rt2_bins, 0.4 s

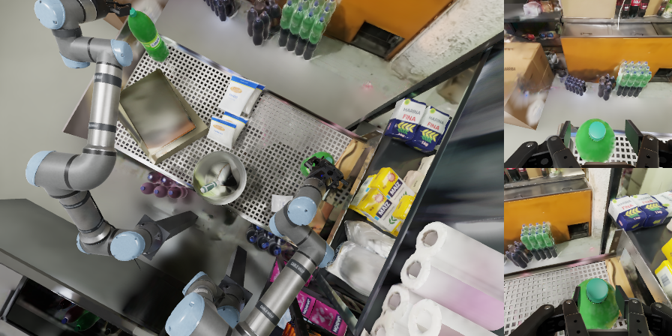R 736 -206 351, 70 -6 -71, -9 -100 0, 50. L 772 770 409, 69 15 -71, 21 -98 0, 74. Camera 493 -39 1333, 6 5 -100, 58 -81 -1

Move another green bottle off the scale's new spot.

0 132 128 124 128 128 128 225 128 128 128 128 128 128 39
